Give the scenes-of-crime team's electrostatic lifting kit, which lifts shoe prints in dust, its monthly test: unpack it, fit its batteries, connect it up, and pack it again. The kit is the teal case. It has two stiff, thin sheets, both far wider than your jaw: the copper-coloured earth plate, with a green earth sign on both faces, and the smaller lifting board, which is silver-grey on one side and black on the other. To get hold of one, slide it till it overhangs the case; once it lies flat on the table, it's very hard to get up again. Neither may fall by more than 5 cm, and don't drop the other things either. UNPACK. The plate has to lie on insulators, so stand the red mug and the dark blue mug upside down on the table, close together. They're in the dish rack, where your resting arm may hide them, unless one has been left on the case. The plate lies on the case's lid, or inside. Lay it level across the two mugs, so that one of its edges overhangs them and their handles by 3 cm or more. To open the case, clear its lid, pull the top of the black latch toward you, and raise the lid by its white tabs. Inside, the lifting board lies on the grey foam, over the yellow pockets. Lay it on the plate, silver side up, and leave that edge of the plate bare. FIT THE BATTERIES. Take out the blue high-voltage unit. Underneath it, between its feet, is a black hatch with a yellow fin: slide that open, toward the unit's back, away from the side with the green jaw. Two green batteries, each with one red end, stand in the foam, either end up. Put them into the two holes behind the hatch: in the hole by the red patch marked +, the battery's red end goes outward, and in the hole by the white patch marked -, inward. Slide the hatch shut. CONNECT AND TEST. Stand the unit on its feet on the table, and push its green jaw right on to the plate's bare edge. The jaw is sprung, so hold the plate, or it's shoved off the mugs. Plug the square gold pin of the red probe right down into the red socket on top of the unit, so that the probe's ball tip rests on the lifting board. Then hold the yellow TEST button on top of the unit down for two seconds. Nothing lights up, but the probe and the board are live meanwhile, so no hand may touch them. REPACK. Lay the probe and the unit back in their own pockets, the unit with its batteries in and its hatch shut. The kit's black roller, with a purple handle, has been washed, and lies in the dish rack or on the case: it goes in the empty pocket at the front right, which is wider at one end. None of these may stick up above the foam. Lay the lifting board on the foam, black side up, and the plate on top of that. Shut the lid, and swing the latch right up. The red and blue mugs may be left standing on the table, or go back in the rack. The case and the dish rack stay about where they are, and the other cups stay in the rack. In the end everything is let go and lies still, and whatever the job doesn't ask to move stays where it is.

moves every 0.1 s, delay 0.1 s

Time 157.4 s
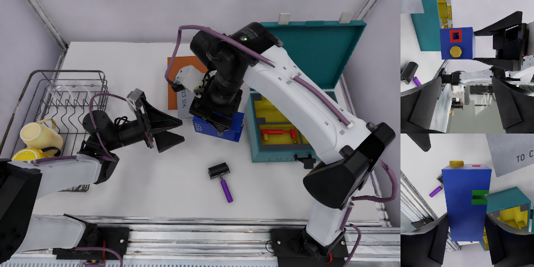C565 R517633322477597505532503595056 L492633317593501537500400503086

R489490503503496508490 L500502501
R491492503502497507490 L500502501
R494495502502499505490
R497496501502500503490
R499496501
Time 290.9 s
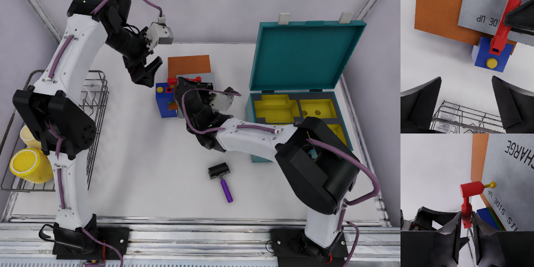C565 R489643364495528596505596472017 L465642370551584518534499406086

R500489499
R500490499
R500494500
hold
hold
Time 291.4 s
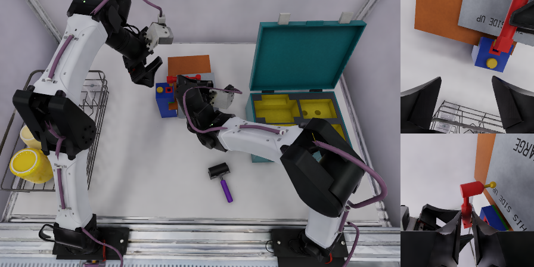C565 R489640364494527596505596473017 L465642370551584518534499406086

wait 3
R498501499
R496503497502500501490
R496503497
R495504496503499501490
R495507495
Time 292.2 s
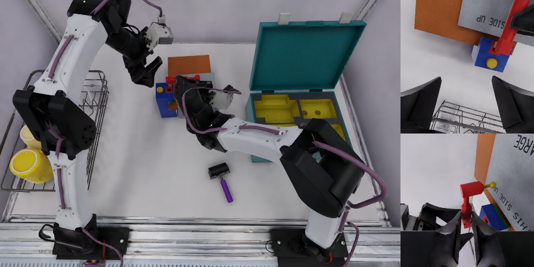C565 R488639363493527596504596473017 L465642370551584518534499406086

R497509496
R499512496
R501514497
R503515498
R503515498
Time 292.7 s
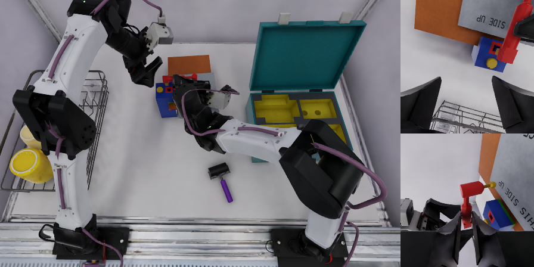C565 R486638362491524597502597476017 L465642370551584518534499406086

R503515498
R503514499
R501512500
R501509500
R500507500
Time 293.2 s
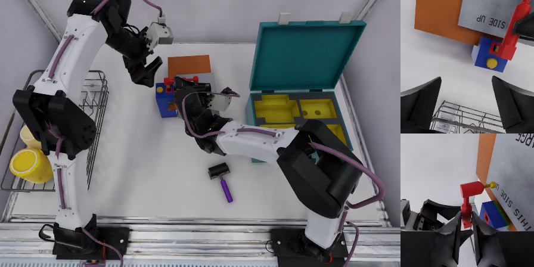C565 R487640362492524597504597476017 L465642370551584518534499406086

R500504500
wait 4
R499500500
R499501500
R499502500
R499502500
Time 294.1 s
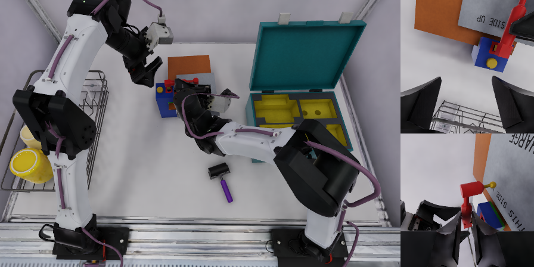C565 R487642362493525597504597475017 L465642370551584518534499406086

R499502500500499499490
R499502500
R499503500
R499504500
R499504500
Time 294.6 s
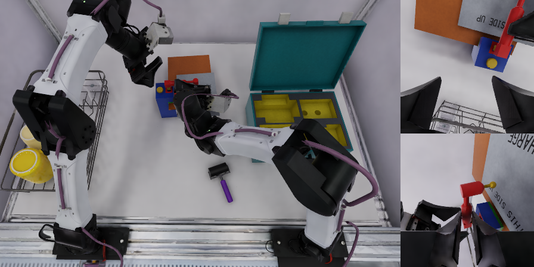C565 R487643362493525597505597475017 L465642370551584518534499406086

R500503500
hold
R500502499
R500502499
R500502499
hold
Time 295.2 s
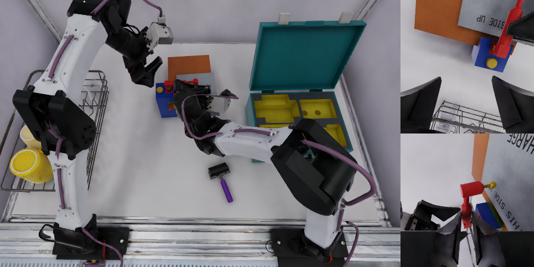C565 R487643362493525597505597476017 L465642370551584518534499406086

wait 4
R500502499
R500503499
R500503499499500499490
R500503499
hold
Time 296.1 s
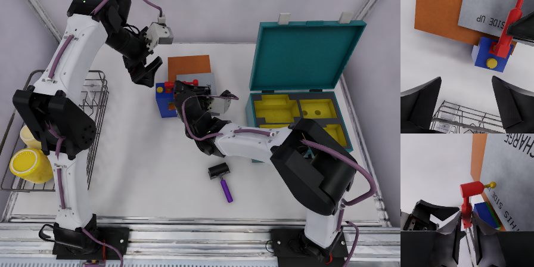C565 R487644362492525596506597475017 L465642370551584518534499406086

R500502500
R499503499
R499503499499500499490
R499503499
R499503499
R500503499
R500503499
R500503499
R499503499
R500502500
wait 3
R499502500
R500504500499500499490
R500505500
R500506500
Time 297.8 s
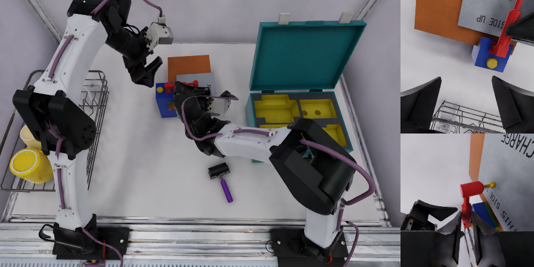C565 R487645362492526596506596475017 L465642370551584518534499406086

R499505500
R500504500
R500502500
hold
hold
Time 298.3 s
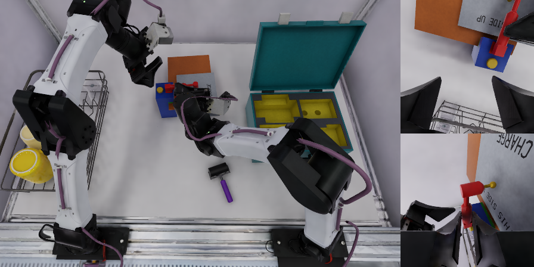C565 R487646362492527596507596474017 L465642370551584518534499406086

R500500502500500500514
R501501504501500499513
R501500504501500499512
R500498504
R500494504
